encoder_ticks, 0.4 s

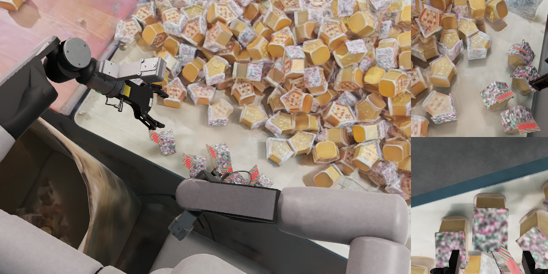R joints 89 -11 -117 -92 -8 39 73, 315 97 91, 36 -13 -93, 35 94 0, 64. L joints -3 85 11 -99 -39 17 -65, 385 317 212, 21 -58 -79, -94 -34 0, 70. Camera 106 55 1101, 28 14 -95, 45 -89 0
3060,1925,720,1000,1953,2491,2876,64,2015,3018,2173,922,1609,2247,1303,70

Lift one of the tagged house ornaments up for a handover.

2974,1924,712,1051,1877,2483,2885,63,2015,3018,2173,922,1609,2247,1303,70
